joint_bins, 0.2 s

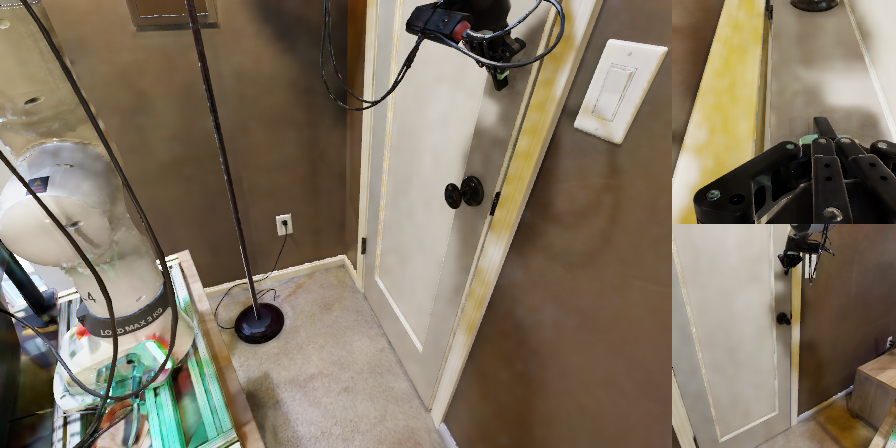R joints -6 -2 -3 -115 -6 145 10, 666 -103 1128, 51 -12 -85, 22 98 0, 0. Camera 98 -499 1285, 40 70 -59, 86 -51 -1

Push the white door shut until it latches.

128 131 128 131 128 128 128 1
